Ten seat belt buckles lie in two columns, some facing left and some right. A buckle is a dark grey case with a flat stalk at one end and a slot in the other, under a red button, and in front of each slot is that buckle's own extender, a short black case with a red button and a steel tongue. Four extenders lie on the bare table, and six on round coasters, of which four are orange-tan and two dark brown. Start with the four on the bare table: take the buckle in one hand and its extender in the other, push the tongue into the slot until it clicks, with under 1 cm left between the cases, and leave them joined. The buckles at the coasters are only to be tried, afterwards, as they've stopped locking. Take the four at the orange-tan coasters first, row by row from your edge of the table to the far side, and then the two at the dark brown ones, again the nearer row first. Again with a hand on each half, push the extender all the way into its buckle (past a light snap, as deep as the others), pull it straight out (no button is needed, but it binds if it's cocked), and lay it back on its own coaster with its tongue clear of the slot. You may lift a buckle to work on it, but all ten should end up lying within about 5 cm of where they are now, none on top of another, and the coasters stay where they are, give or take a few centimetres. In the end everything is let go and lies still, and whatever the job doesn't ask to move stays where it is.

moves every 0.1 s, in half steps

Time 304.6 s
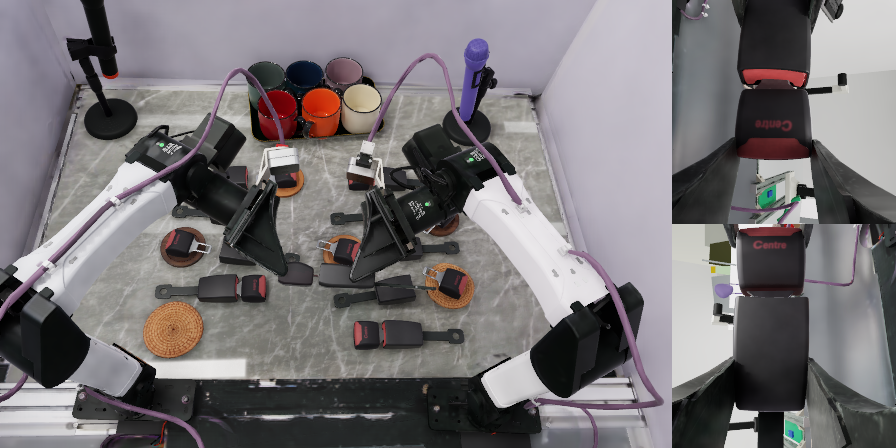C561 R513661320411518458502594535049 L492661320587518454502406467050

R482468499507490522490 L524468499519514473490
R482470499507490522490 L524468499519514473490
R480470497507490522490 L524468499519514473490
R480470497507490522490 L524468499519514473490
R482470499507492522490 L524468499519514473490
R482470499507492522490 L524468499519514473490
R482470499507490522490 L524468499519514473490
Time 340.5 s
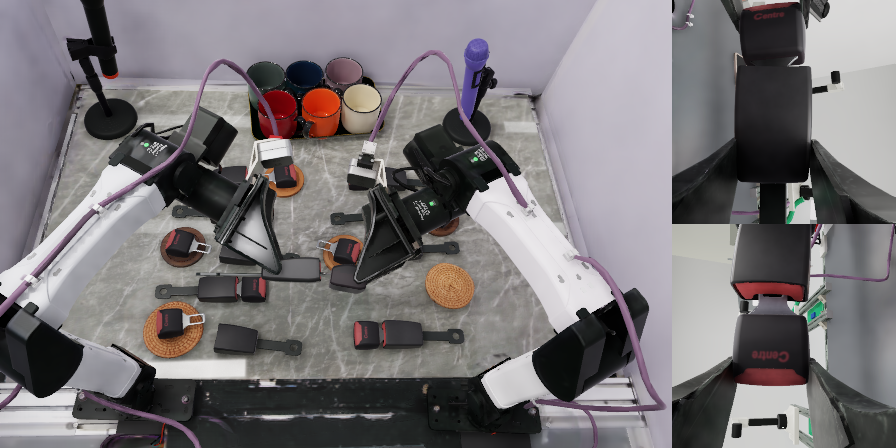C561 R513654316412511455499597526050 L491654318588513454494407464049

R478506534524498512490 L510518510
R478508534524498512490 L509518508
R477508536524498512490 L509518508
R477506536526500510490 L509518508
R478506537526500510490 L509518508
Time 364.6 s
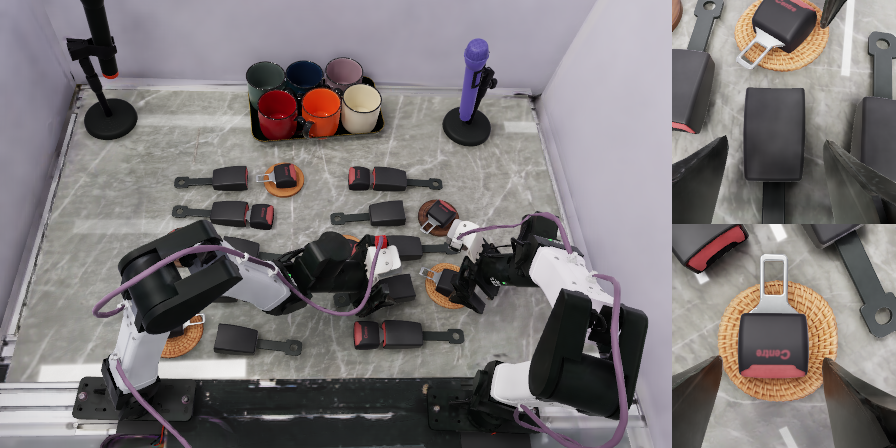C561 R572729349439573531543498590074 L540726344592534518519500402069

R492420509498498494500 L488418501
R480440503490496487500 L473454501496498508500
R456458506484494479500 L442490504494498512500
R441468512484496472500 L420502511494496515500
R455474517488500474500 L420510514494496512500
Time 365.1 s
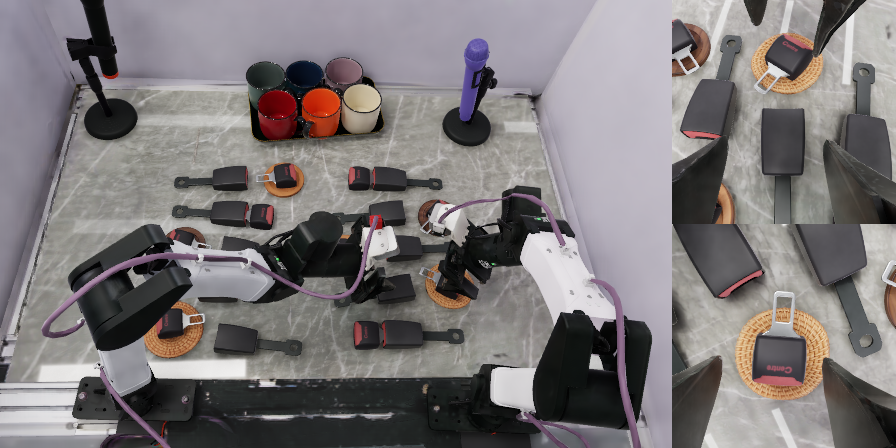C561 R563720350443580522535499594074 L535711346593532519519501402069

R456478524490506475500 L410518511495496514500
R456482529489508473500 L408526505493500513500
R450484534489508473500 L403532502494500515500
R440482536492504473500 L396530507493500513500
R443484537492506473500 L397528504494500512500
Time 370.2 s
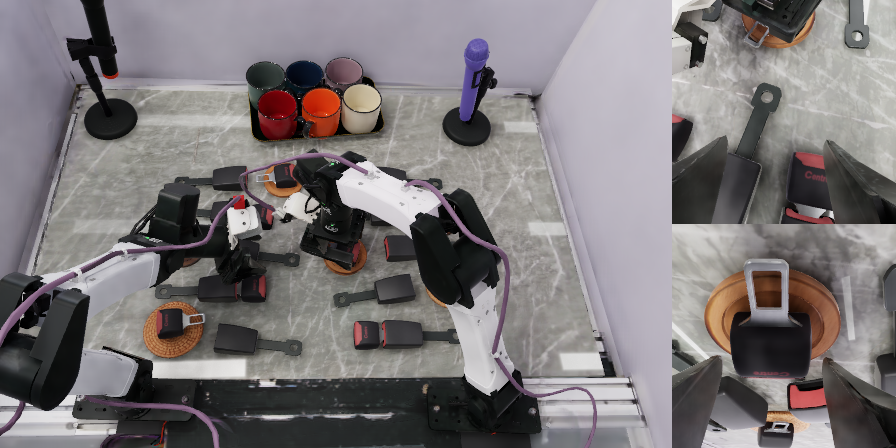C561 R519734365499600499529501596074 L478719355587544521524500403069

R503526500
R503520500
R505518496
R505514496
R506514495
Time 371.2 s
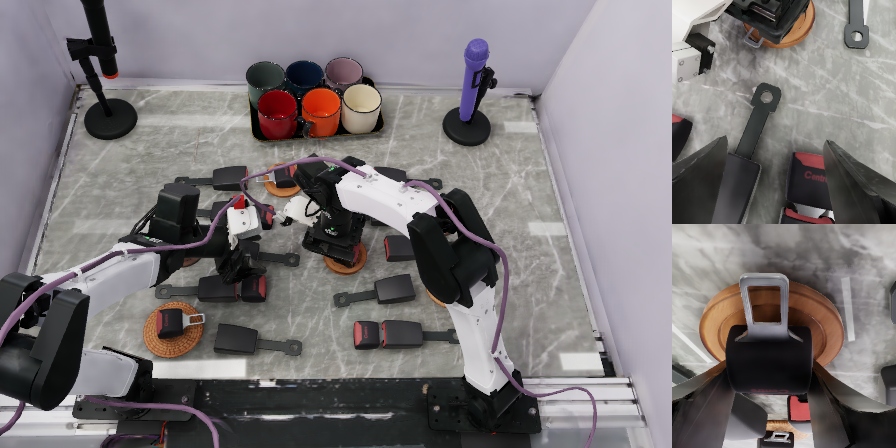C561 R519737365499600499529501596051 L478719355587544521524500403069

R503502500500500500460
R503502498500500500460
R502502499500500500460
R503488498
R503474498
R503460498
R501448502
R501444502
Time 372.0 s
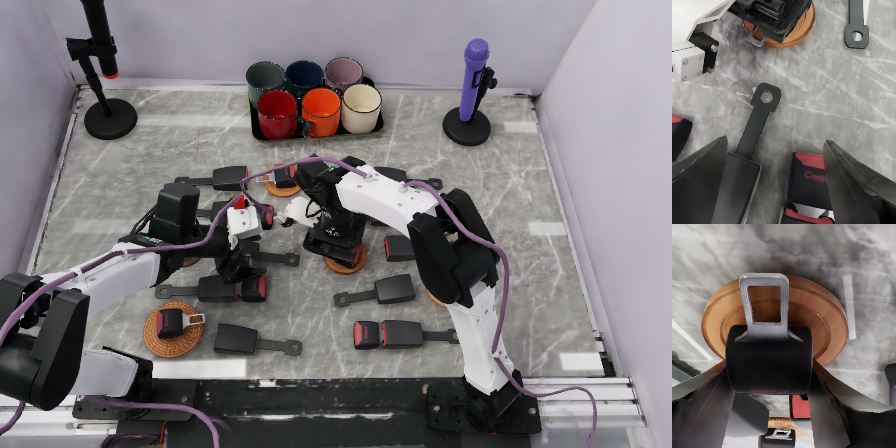C561 R520736364500600498529502596051 L478719355587544521524500403069

R498440504
R495446506504528505490
R495452506504558505490
R493454511505592504490
R493460511505616504490
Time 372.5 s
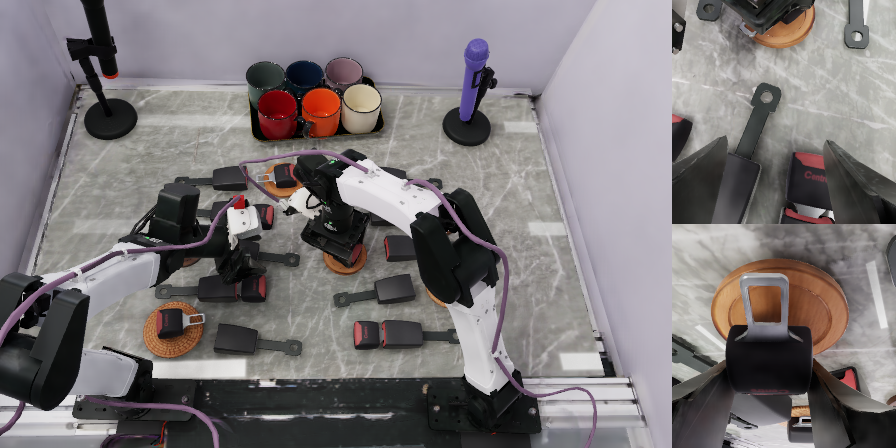C561 R519733364500600498551502586051 L478719355587544521524500403069

R497466510502632503490
R499474506501640502490
R495478504500644503490
R491478505501644502490
R492478503501644502490
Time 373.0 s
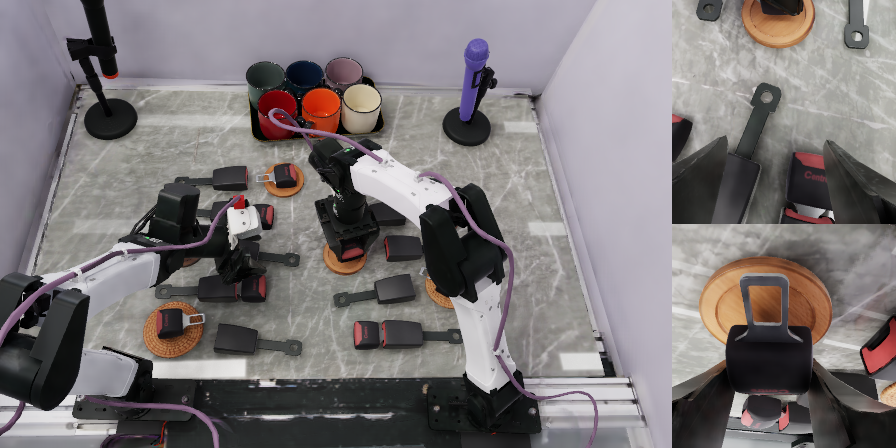C561 R519732364500600498597500523051 L478719355587544521524500403069

R494478502501646502490
R494474505502646503490
R491464512508646504490
R487456520512636506490
R486456521512628506490
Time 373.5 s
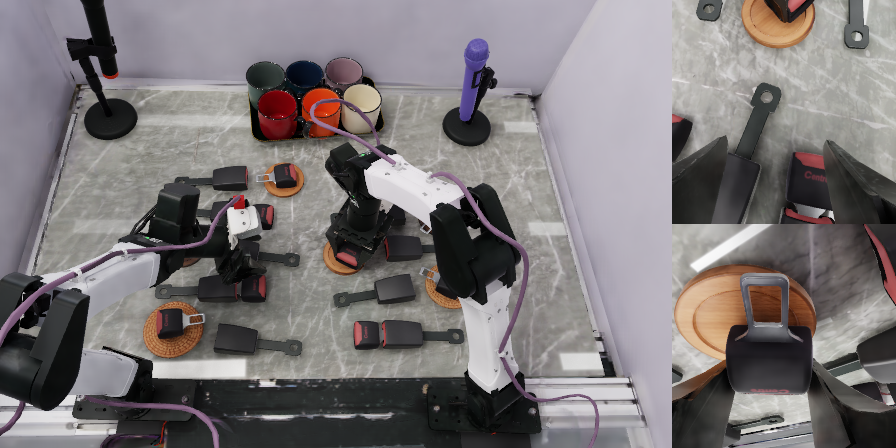C561 R520734362502600496583496445051 L478719355587544521524500403069

R486460521512600506490
R487464520509578505490
R485466517509562505490
R483466513508558504490
R482466509506556505490
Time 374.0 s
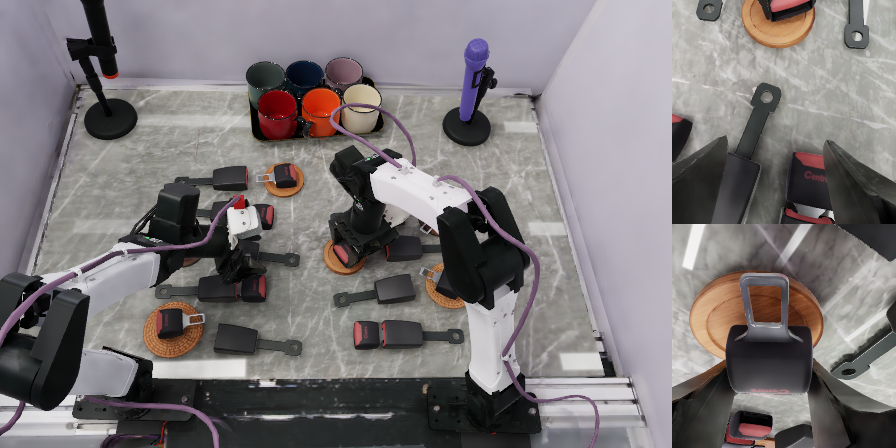C561 R518734363502600497551496414051 L478719355587544521524500403069

R479464509506556505490
R482464506506550505490
R481464505506544505490
R485472504506530505490
R489480506506520505490
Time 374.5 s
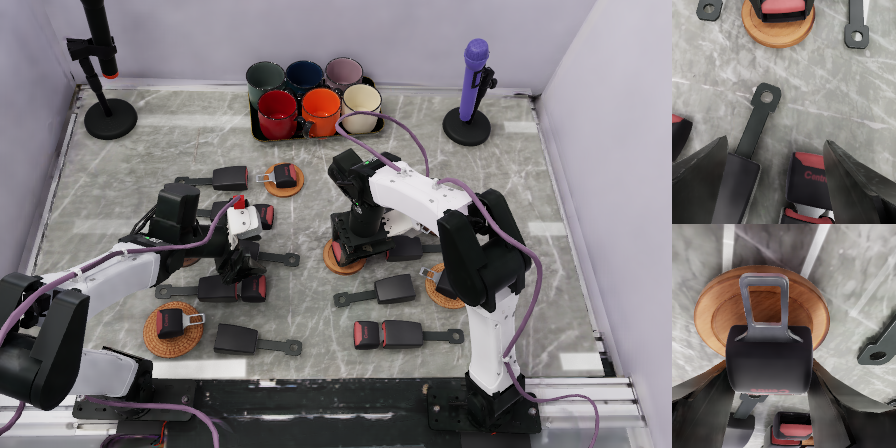C561 R517734363502600497527496404051 L478719355587544521524500403069

R492488506506510505490
R491490507508506507490
R491492507508502507490
R491490507506502505490
R491490507506500505490
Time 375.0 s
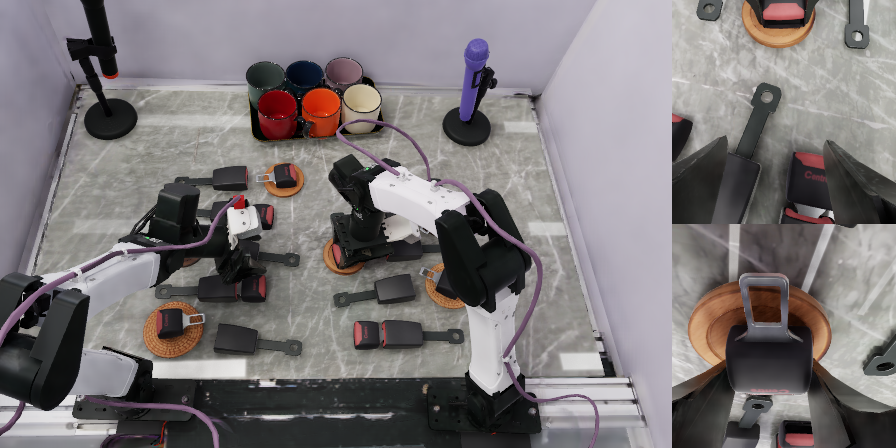C561 R517737363501600497524497403051 L478719355587544522524500403069

R491494507506500505490
R491494507506500505490
R491496505505500504490
R491498505
R491498505
R491498505
R491498505
R491498505
R491498505
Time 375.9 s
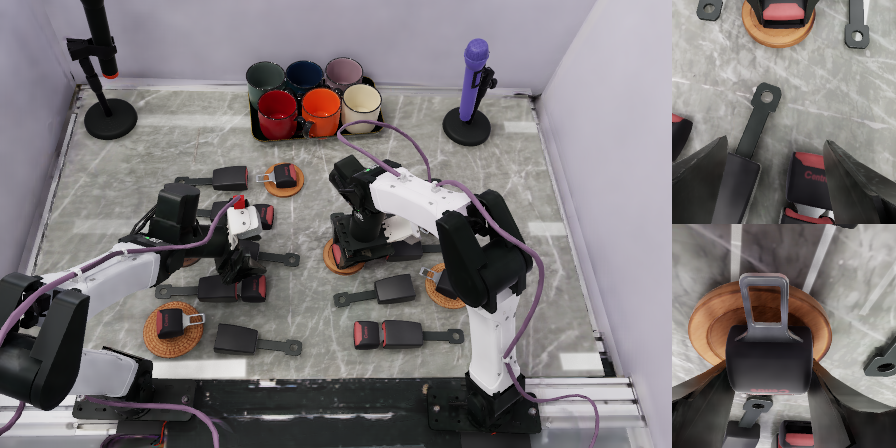C561 R517737363501600498524498403051 L478719355587544522524500403069

R492498506
R494498505502500503524
R495498504501500502524
R500496500500500500523
R506496495
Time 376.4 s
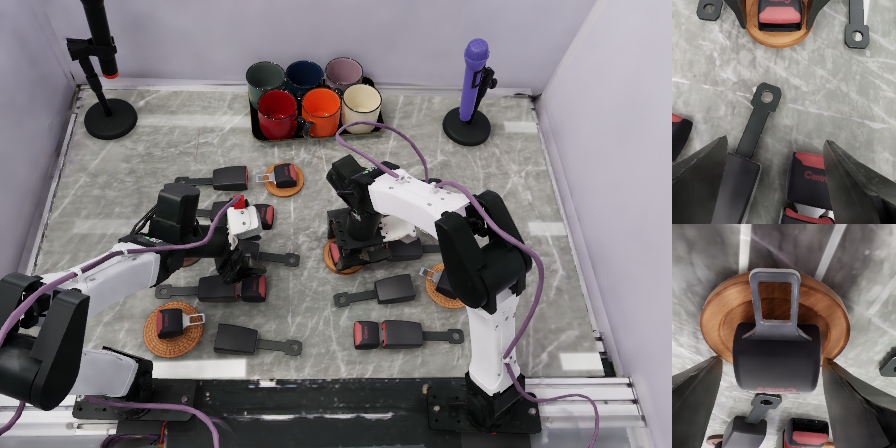C561 R515737365498600502524502403074 L478719355587544522524500403069

R508496494
R508496494
R507496492
R506496495
R505496496
R503496500
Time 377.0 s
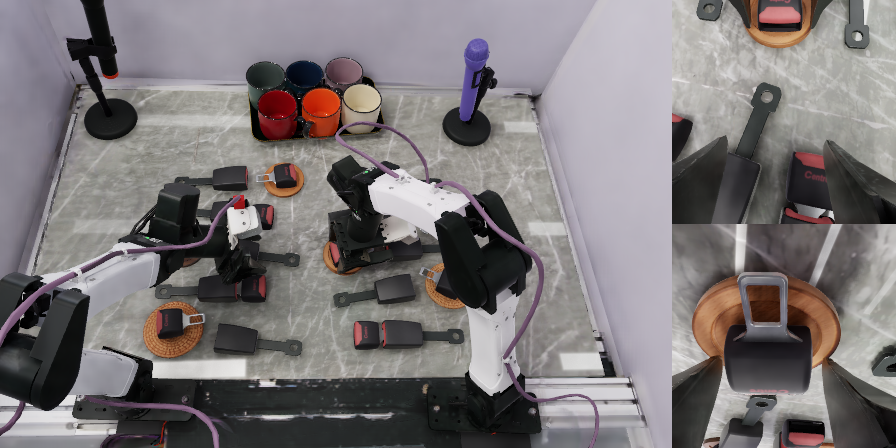C561 R515737364500600500524500403074 L478719355587544522524500403069

R501496502
R500496503
R498496504
R497496502
R497496502
R498496504
R498496504
R498496504
R497496502
R498496504
R498468504
R500440503
R498412501
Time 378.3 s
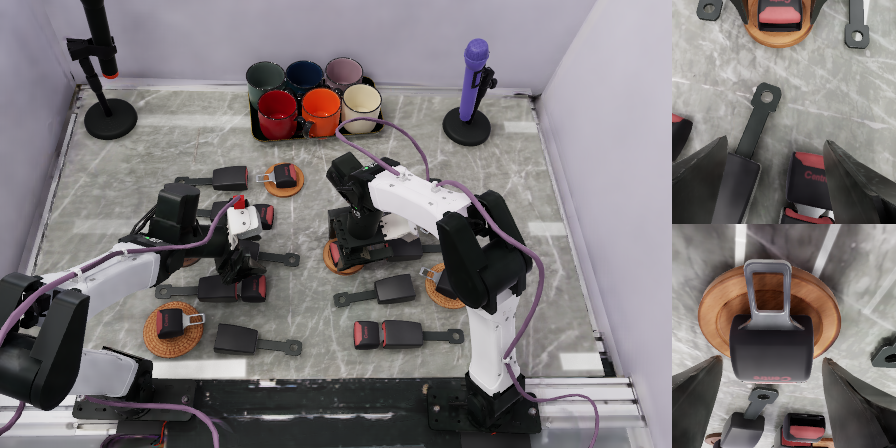C561 R515733365499600501524501403074 L478719355587544522524500403069

R502398496
R505416491
R509442485495500496500
R512474483494470495500
R511492484494440495500
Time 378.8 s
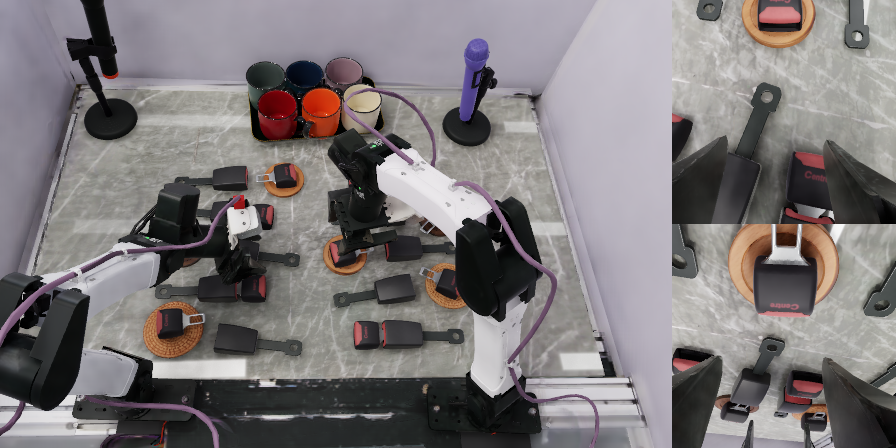C561 R514719365498600503529503404074 L478719355587544522524500403069

R509500488496404495488
R505508491496380495488
R507520489495364494491
R509524488495356491500
R510522487495352491500
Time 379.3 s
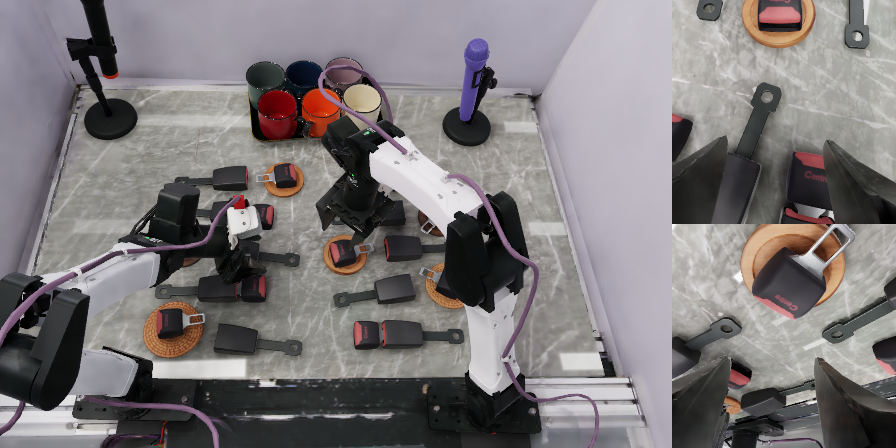C561 R514718365497600503582504443062 L478719355587544522524500403069

R510518490497350492500
R509518488497348492500
R507518489497348492500
R509520493498348494500
R510518497498348494500
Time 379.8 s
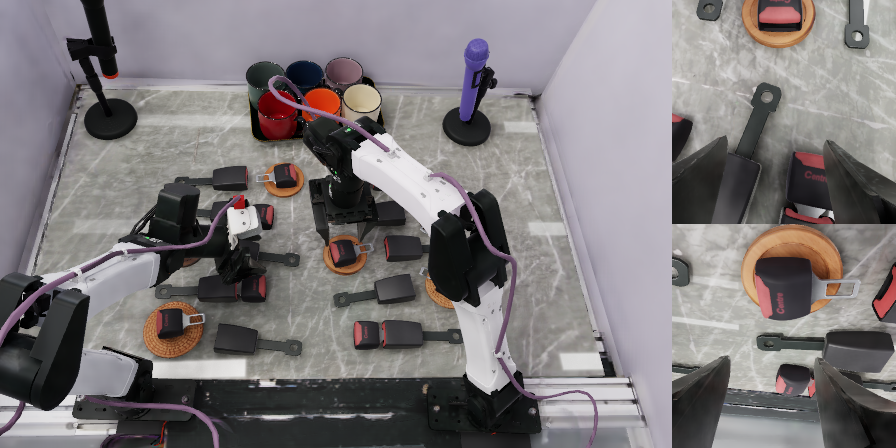C561 R515718364497600502597502526062 L478719355587544522524500403069

R509518498498358494500
R505518504498368494500
R506516505504402502500
R509514508510430510500
R523510510517450522500
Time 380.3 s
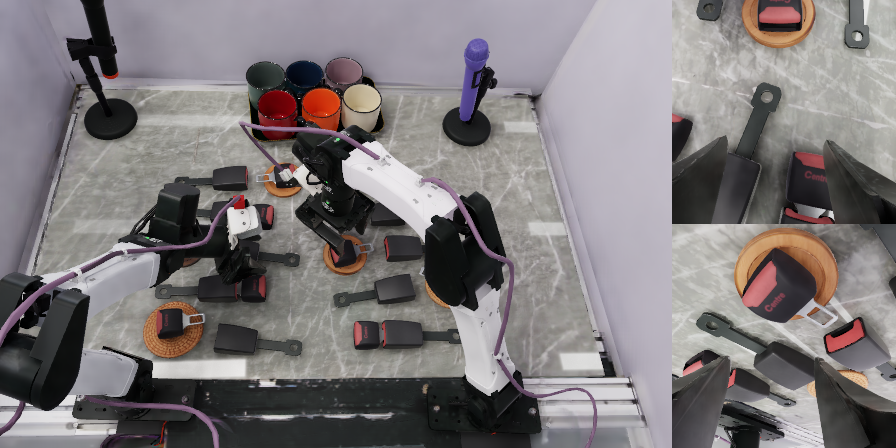C561 R517720363498600500562501578062 L478719355587544522524500403069

R527494512526458533500
R530478525531462544500
R529474538532464548500
R526484540531462550500 L512496503500500500505
R527496535528460549500 L525490506500500500505
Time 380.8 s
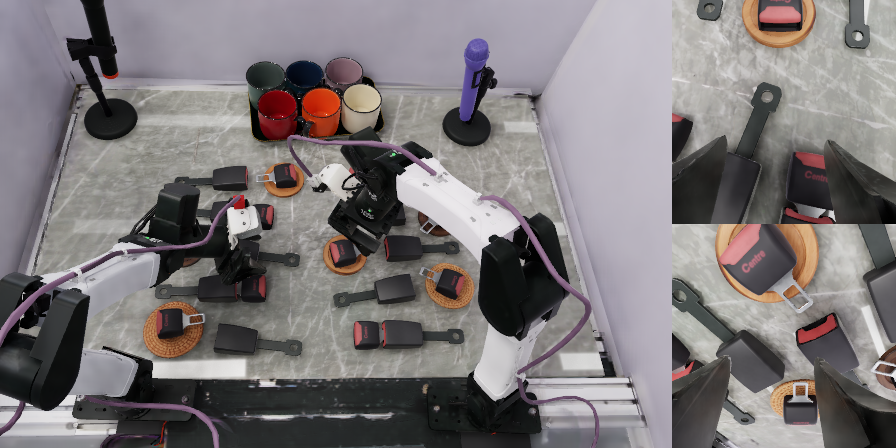C561 R528716363476597510546502589062 L478719355587544522524500403071

R522502526523462546500 L551482514
R517498525521464544500 L576472522
R506494524521466540500 L583464535
R505496519518468539500 L589458547506494495500
R507498515517468538500 L592460550506492495500
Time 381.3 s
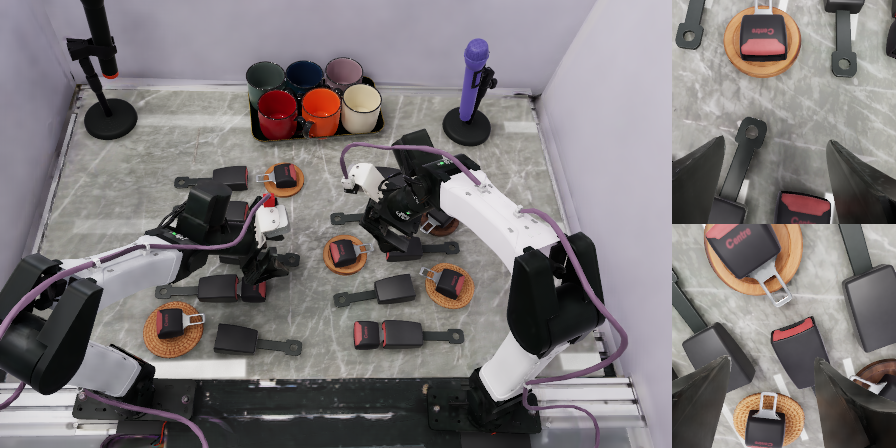C561 R536716366455589513532503595062 L490718355587546518521498402073

R510498513514470537500 L599464550506492495500
R503498510513476530500 L578468546506492495500
R505498509513474533500 L578478546508490494500
R506500505513472536500 L580488544507490492500
R514500505511472537500 L589494543507494492500
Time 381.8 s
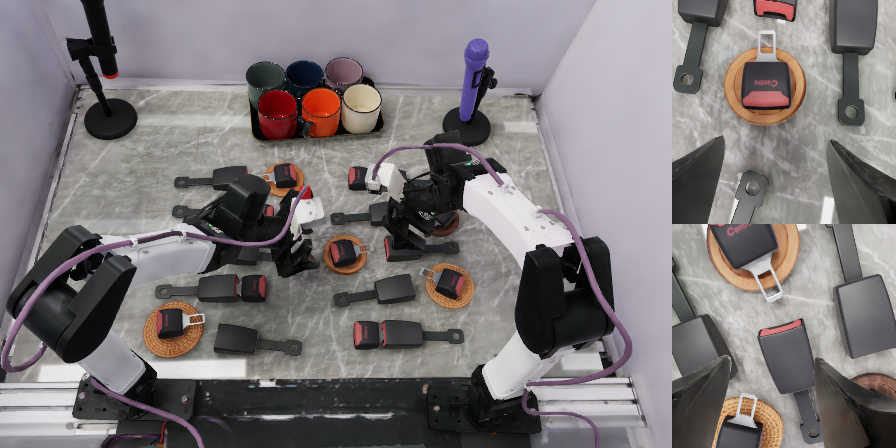C561 R541716368441580511521502598062 L504720358586548518522497403073

R524504504510470543500 L582504540508494491500
R521506501509466544500 L565502541510494490500
R512512493502470539500 L549494538510494490500
R508520491499470538500 L537480532510494490500
R501514494501472537500 L530468530511496489500
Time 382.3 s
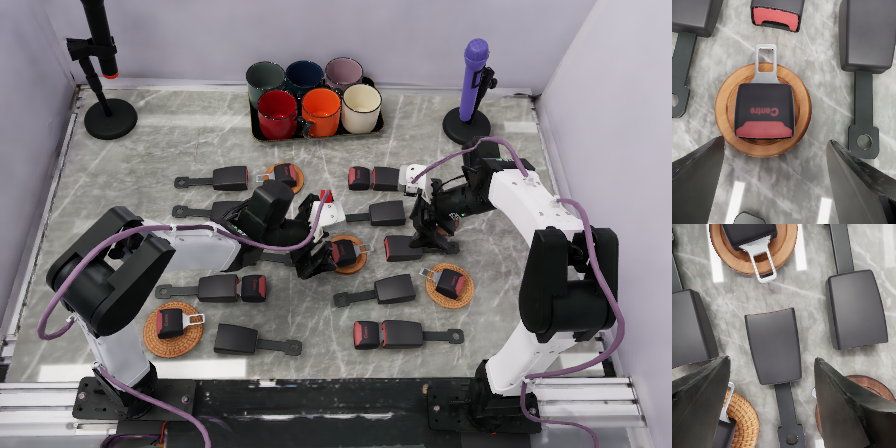C561 R548718369426568505507501600062 L511726361585549519524496403073

R502508499503476536500 L528464526511496489500
R503508500503480533500 L524466524510498490500
R495502496502486526500 L523468523511498491500
R491504495500486526500 L523470520509498493500
R491506495500488526500 L522474518509498493500
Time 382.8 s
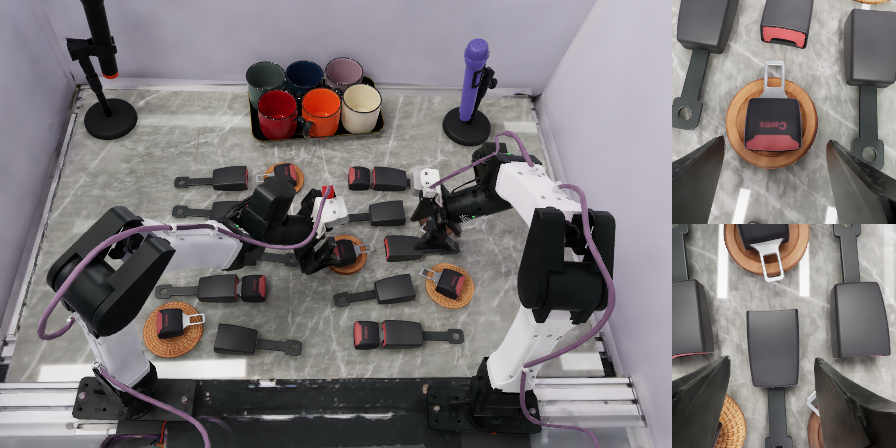C561 R550719369419559498497499600062 L513722363586546522525499403073

R494512499498488527500 L514484512504500495500
R498516497496490528500 L504498505
R495510496496492524500 L498504501
R492502496497496520500 L497504500
R489496496497498515500
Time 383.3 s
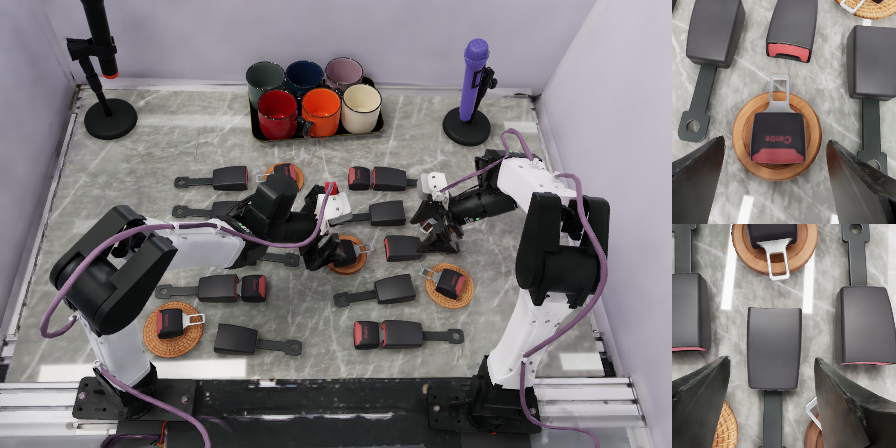C561 R551722369415553493491499600062 L514721364587544522525500403073

R489494499497500512500
R490496500497502512500
R490498500496502511500
R492500499496502511500 L499502496
R496502498496502508500 L499500496
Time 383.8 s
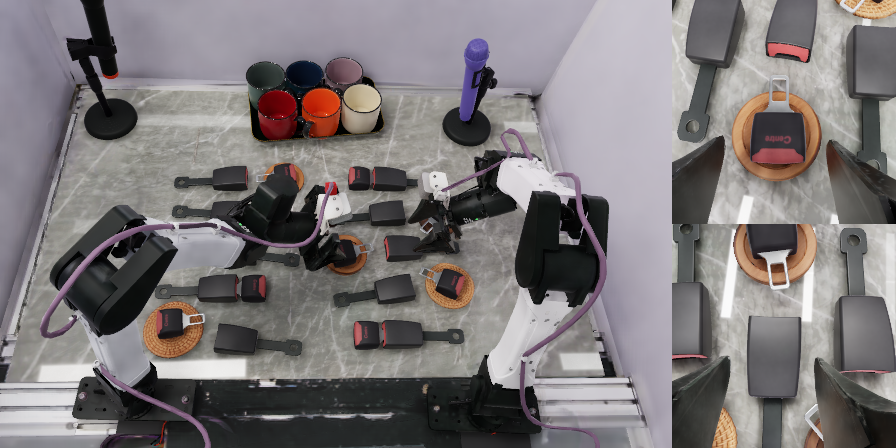C561 R549722369413549492491500600062 L515721364587544522525500403073

hold
hold
hold
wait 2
R500518497 L499518498
R500534497 L497536500
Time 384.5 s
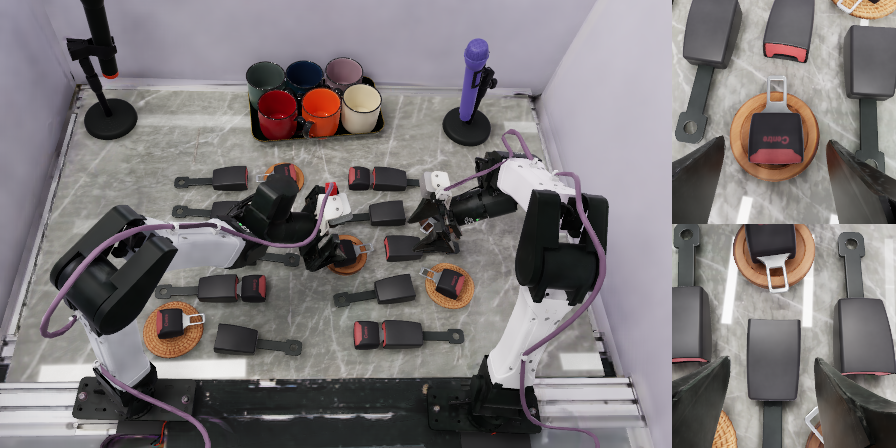C561 R549722369412547493492500600062 L515721364587544521524499403073

R502548499 L497552500
R502556499 L496556498
R501548502 L494546495
R501540502 L492538493
R501534502 L494530495
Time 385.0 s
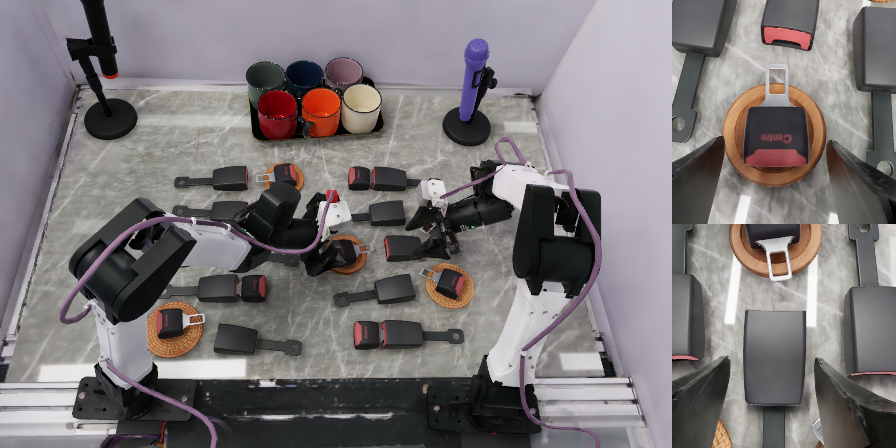C561 R549729369412547492492501600062 L515728364587544521524499403073

R501532502 L494532495
R501530502 L492534493
R501530502 L491534492
R502530499 L491532492
R500526497 L491528492
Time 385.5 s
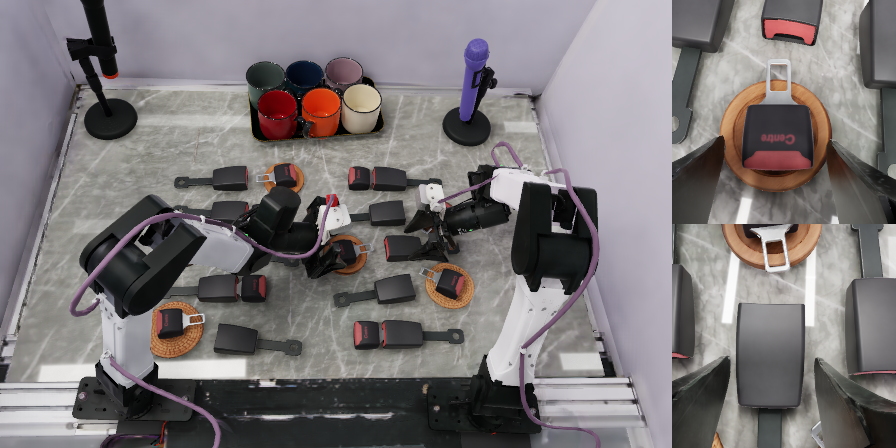C561 R549732369412547492492501600062 L516732364587544521524499403073

R500522497 L491526492
R502518499 L490522490
R500516497 L488520491
R502516496 L490520490
R502514496 L490518490
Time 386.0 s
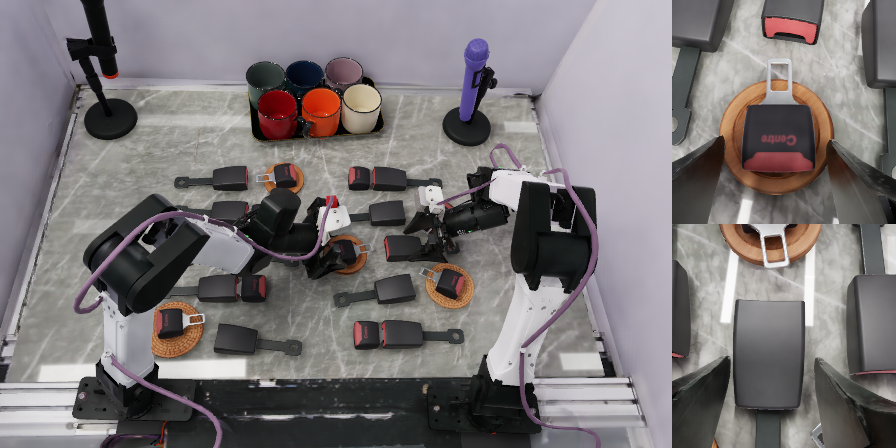C561 R549733369412547492492500600062 L516733365588543522524500403073

R502512496 L488520491
R502512496 L488518491
R502512496 L490516490
R500510497 L494510495
R502508499
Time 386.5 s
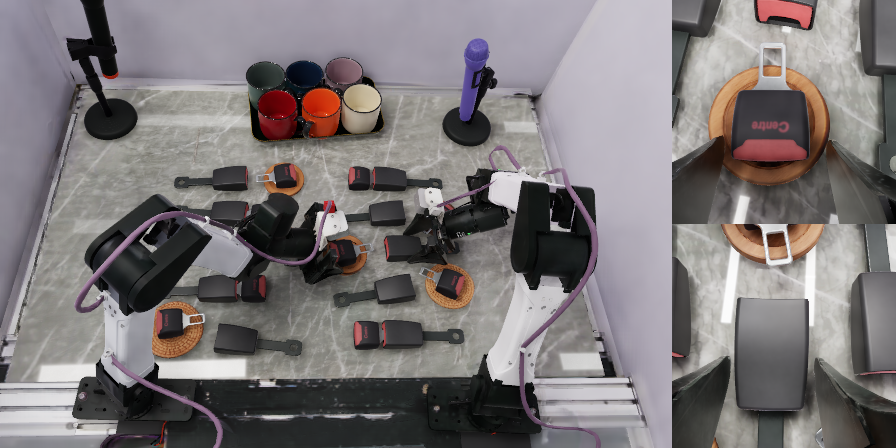C561 R549735369412547492492500600062 L514735363587544521524499403073

R502504499
hold
hold
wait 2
L497502502
L497502502
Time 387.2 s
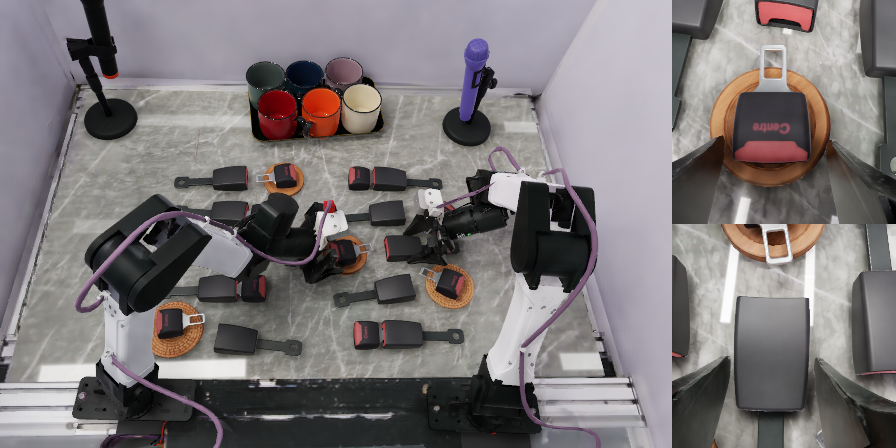C561 R549735369412547493492500600062 L515735363587544521524499403073

R500500500499500498460 L497502502501500502460
R500500500499500498460 L497502502501500502460
R500500500499500498460 L497502502501500502460
R500500500499500498460 L497502500501500502460
R500500500500500497460 L497502500500500500460
